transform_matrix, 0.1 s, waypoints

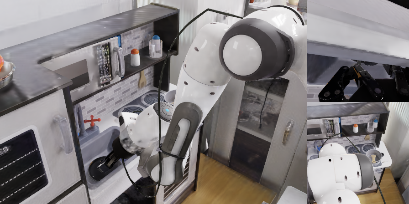R 673 109 37, 60 20 -78, -31 95 0, 53. Camera 82 531 737, 56 -63 -54, -75 -66 -1
matrix: -0.738 -0.315 0.597 0.673 -0.246 0.949 0.197 0.109 -0.628 -0.001 -0.778 0.037; gripper: 0.053

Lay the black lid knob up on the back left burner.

matrix: -0.740 -0.297 0.603 0.675 -0.230 0.955 0.189 0.107 -0.632 0.001 -0.775 0.038; gripper: 0.054
